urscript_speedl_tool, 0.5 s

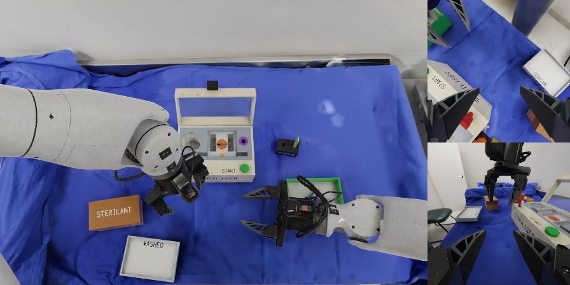R 78 751 130, -95 28 15, 16 0 99, 52. L -68 731 156, 18 96 -21, -74 -1 -68, 88. Camera 825, 0 93 37, 100 0 0

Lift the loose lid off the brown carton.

speedl(in_tool([0.000, 0.000, 0.000, 0.00, 0.00, 0.00]), a=5) # right
rq_move(108) # right
speedl(in_tool([-0.144, 0.181, -0.016, 0.24, -0.29, -1.38]), a=5) # left
rq_move(5) # left
